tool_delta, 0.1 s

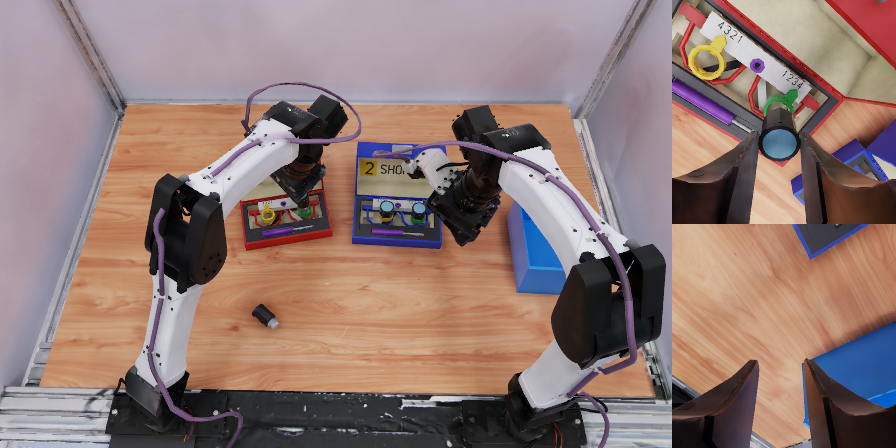R 213 787 473, -20 97 15, 59 -1 81, 35. L -89 839 601, -28 89 35, 67 -9 74, 29. Camera 942, -2 85 53, 100 2 0

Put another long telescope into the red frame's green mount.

R500500500500500500499 L496501500500500500489
